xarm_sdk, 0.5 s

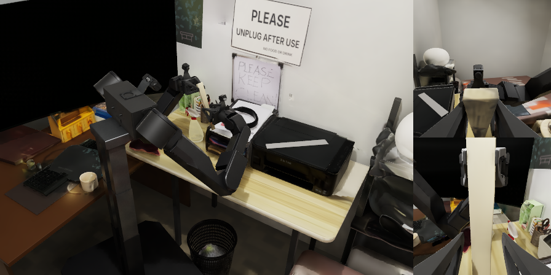R 381 4 349, -18 98 3, 98 18 -2, 48. L 372 50 437, 13 -98 16, -99 -13 2, 32. Camera -548 -1258 1255, 49 67 -56, 81 -59 0
right.set_servo_cartesian([381.0, 3.6, 349.5, -32.3, -88.2, -47.6])
right.set_gripper_position(406)
left.set_servo_cartesian([372.3, 49.9, 436.8, 6.4, -80.4, 91.3])
left.set_gripper_position(270)

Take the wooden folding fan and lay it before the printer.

right.set_servo_cartesian([380.1, 4.4, 348.7, -30.1, -88.8, -49.8])
right.set_gripper_position(195)
left.set_servo_cartesian([372.4, 50.0, 436.7, 6.3, -80.4, 91.5])
left.set_gripper_position(0)
